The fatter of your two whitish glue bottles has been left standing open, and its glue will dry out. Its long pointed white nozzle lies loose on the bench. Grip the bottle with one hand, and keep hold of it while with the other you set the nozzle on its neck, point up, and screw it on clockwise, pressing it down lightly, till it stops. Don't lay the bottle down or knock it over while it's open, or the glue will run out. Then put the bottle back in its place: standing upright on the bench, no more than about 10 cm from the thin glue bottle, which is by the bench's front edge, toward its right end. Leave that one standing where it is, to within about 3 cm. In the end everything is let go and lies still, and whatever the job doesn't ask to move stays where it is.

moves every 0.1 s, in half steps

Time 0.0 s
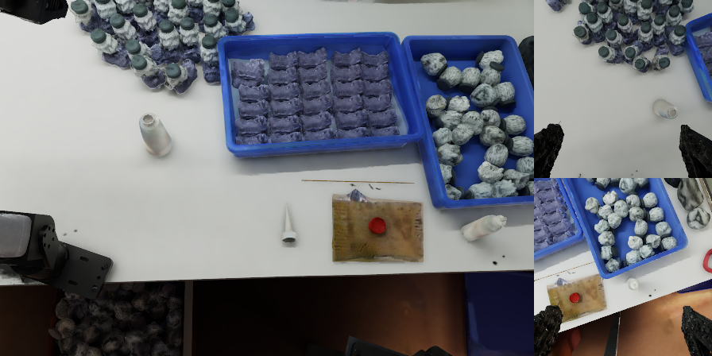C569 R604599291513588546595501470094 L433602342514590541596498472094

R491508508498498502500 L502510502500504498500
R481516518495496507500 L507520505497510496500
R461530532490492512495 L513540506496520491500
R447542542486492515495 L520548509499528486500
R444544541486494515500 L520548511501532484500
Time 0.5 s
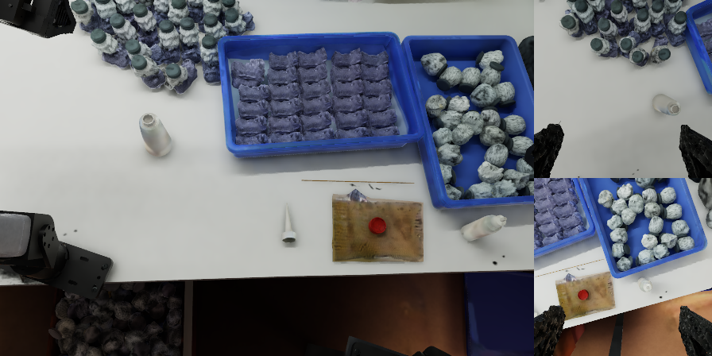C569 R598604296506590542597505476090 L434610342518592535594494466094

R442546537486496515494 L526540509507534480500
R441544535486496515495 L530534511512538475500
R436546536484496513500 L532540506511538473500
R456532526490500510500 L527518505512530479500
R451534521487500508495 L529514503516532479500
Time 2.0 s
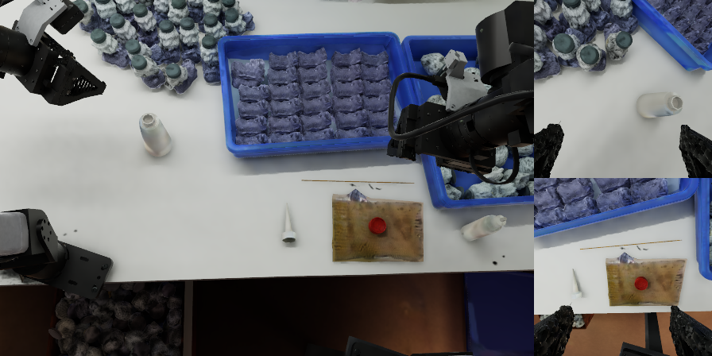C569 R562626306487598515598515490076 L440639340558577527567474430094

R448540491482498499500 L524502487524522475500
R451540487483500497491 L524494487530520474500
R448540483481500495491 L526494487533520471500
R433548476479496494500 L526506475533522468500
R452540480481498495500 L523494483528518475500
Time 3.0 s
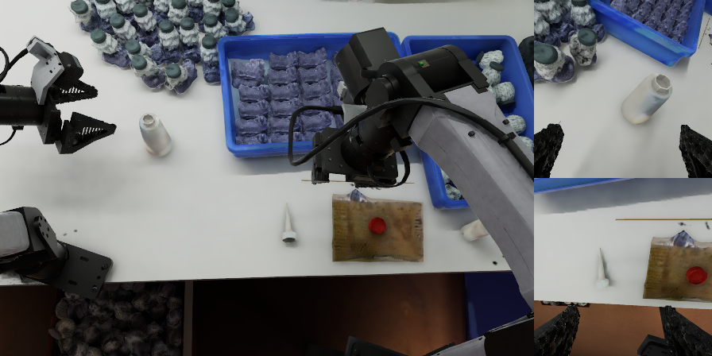C569 R537640300489599495599511498065 L444650332577555531549479416094

R460542459481500487491 L521482480538510473500
R446550451479496484500 L523490469537510469500
R462540458483498485500 L520482478532508474500
R473548462485500484500 L519478480538508475500
R481550463487502486500 L520482476542506474500
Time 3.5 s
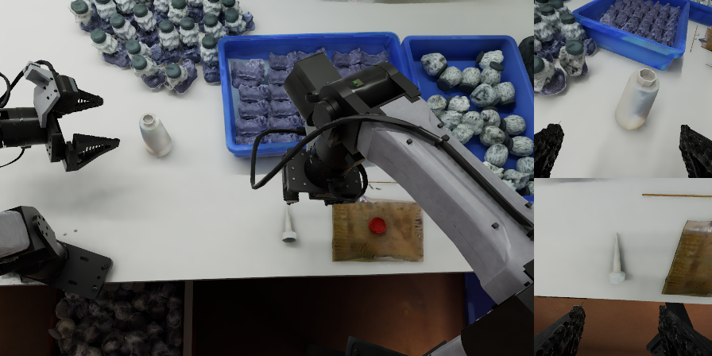C569 R528648294494599487600507502059 L446653327583542536545487412094

R481554465487500484500 L521488470538504473500
R484548470489500486500 L518494476534504475500
R496536480492502489500 L512496490533502480500
R506528487494504491500 L509502492527502481500
R508524488494504491500 L507502493523500482500
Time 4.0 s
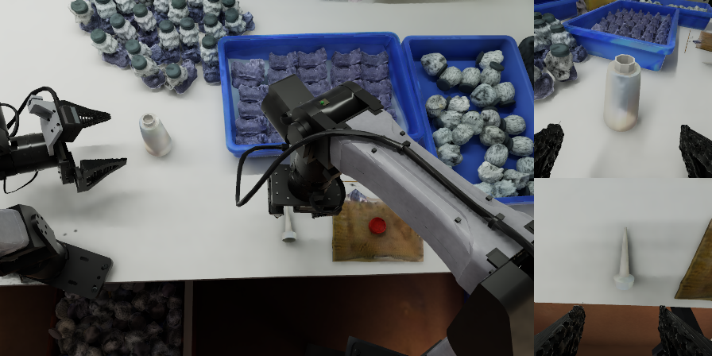C569 R524655291497599484600504502059 L449658323586531539543495410094

R508520486494502491500 L506494497519500484500
R510516486494502491500 L506492499516500485500
R509512484494500491500 L506492499512500486500
R509510484494500491500 L506494497508500486500
R509508484492500491500 L507496495508500486500
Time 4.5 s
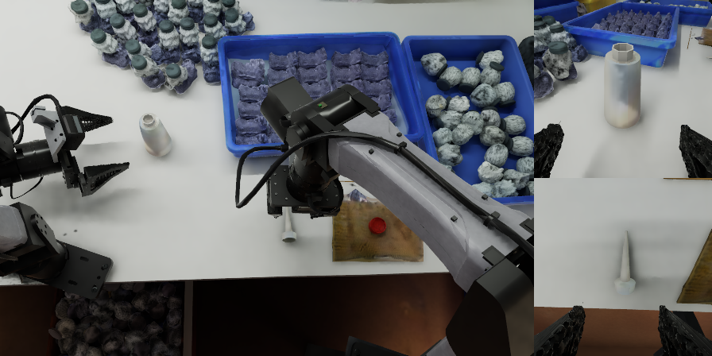C569 R524656291496599484600504502059 L449661323587529541543500410094

R511508484492500491500 L505496495506500487500
R512508486492500491500 L505492495505500485500
R512504486495500493500 L506486497505500485500
R510502486495500493500 L506480497505500485500
R508500488495500495500 L505480495503500485500
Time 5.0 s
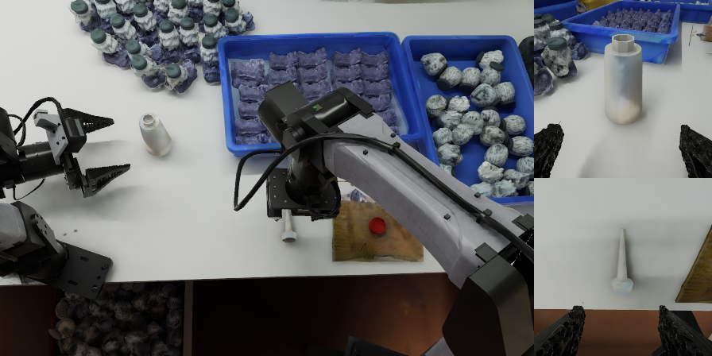C569 R524657290499599483600501502059 L449663323587528541543501410094

R506498491 L507480493503500485500
R505498495 L507480495501500486500
R502498498 L507482495499500486500
L507486493498500488500
L505490493497500492500
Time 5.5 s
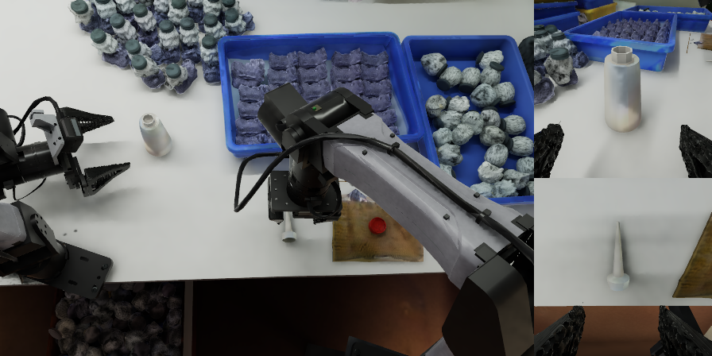C569 R525657289501598481600500502059 L449661323588523542543501410094

L503496493497500494500
L501498496
hold
hold
hold
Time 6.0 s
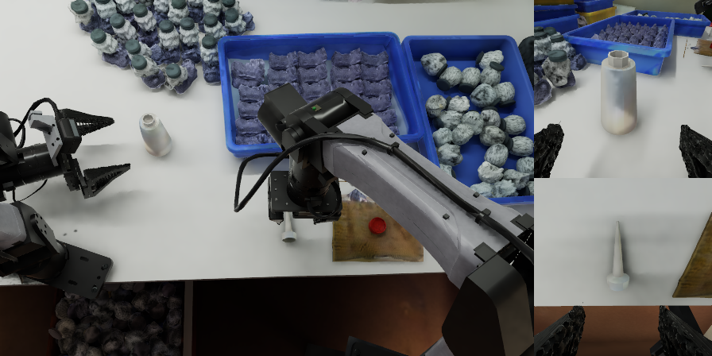C569 R525657289501598481600500502059 L450660322588521541543499410094

hold
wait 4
R496510499500500502494 L506506509500506502500
R495522495500500502494 L515508517500514502500
R492546489500500500491 L530514533500526502494
R489562486500500502494 L537516546505534503494
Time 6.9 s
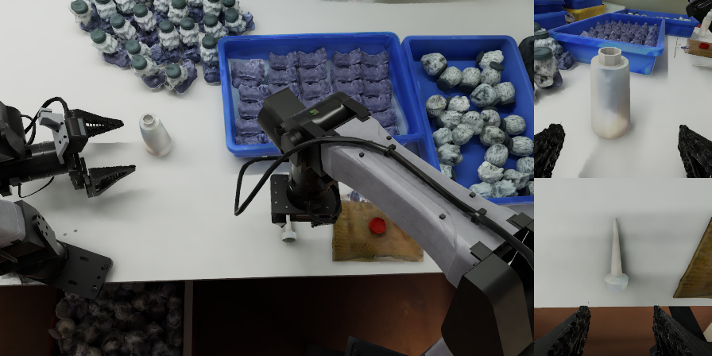C569 R526660287502598480600498502049 L453662323592521532534495406091

R486560490 L529512548507528505500
R486552501505500505500 L527510538509522504491
R485542507507502507500 L527508527509520504491
R487540505507502507500 L530510521505520503495
R488536502505500505500 L524510522505516503500
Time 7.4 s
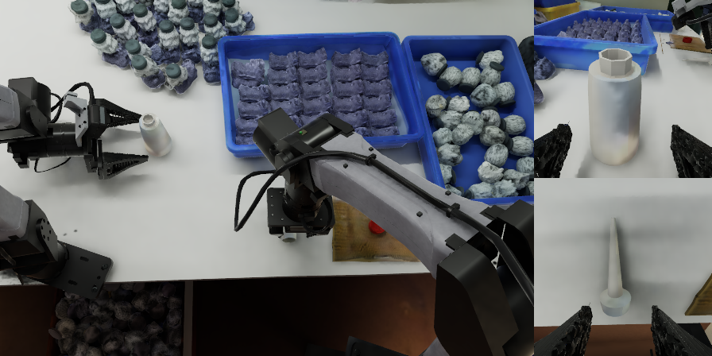C569 R526668285503598480600498502048 L459665327596521517518496402081

R489530504505500505500 L517506517507512503500
R489524504505500505500 L517506515507510503494
R490522502503500506500 L517506515507510503494
R492522501 L519506515507512503500
R492522499 L519506517507512503500
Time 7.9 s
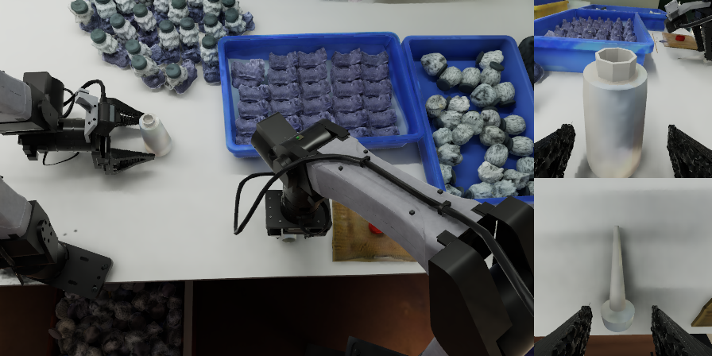C569 R525670286502598480600498502048 L463666328597521511512496401075

R492520499 L515504516507510503500
R492516499 L512504510507508503500
R492514499 L507502507505504503500
R494514499503500504488 L505502505504504501491
R494512499503500504488 L505502505504504501491
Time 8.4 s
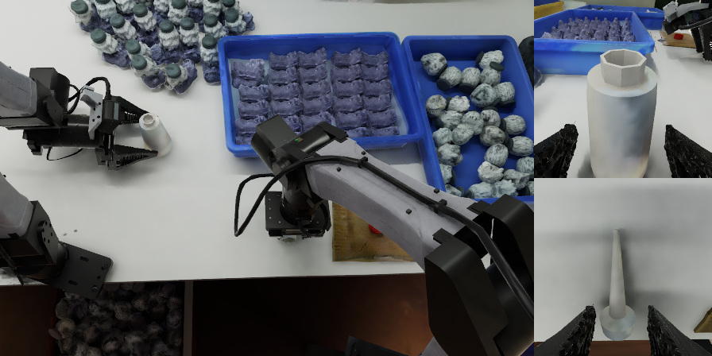C569 R525672286502598481600498502040 L464666329597521508509498400069

R494510499501500504494 L505502505504502501495
R492504501 L505500505
R496502501 L503500504
hold
R500500498500500500463 L500500502500500502460
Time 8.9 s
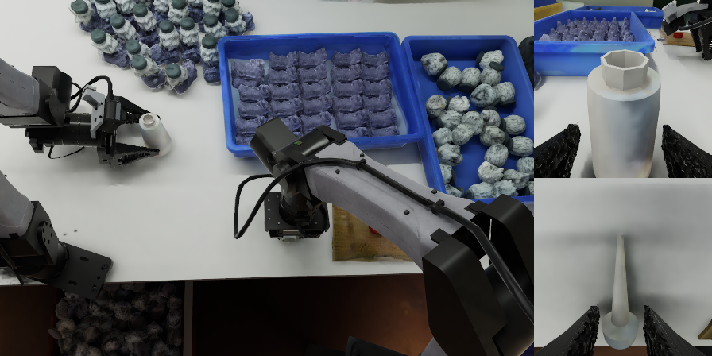C569 R525673286501598482600499502030 L464666330597521508508500400057

R500500498500500500463 L500500502500500502460
R500500498500500500477 L500500502500500502460
R500498498500500500477 L500500502500500502460
R500498498500500500477 L500500500500500502460
L498500500500500502460
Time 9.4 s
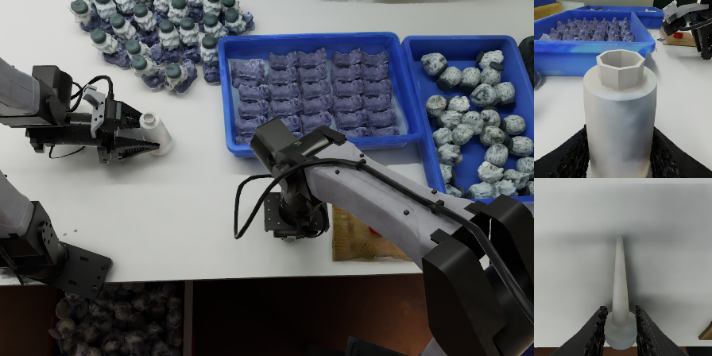C569 R524673286501598482600499502024 L464666330597521508508499400045

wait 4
R503488495498500498490 L500496500
R506478491 L500494500
R503458495503494504490 L504484497
R500438498508490509490 L505476495
R494414503517482517490 L512468488
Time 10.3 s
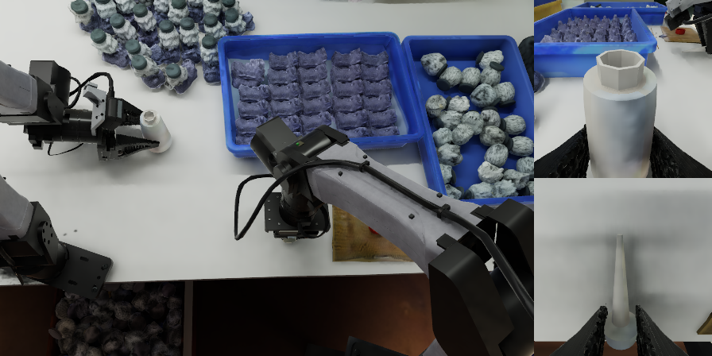C569 R524670286500599484600501503024 L464665331597524508508502400045

R492400510527476526490 L519466480495502495490
R491400508532472531490 L527474471493506493490
R493412505534470530490 L530478474497506492490
R491424508536470532490 L533482471497508494490
R487428517539470534490 L535484471501508494490
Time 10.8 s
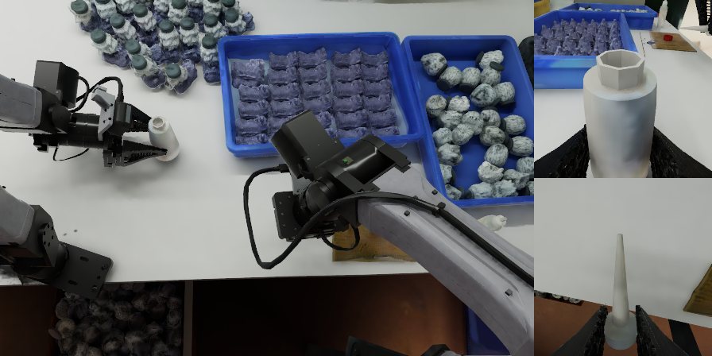C569 R523655284484599499597516519024 L470661324597525503503498400045

R482426524541470535490 L536484475503508493490
R477422529546470538490 L536486477503508493490
R476422533546470538490 L537486479505508493490
R474422533548470540490 L537486481507508493490
R470422536550470540490 L537486481507508493490
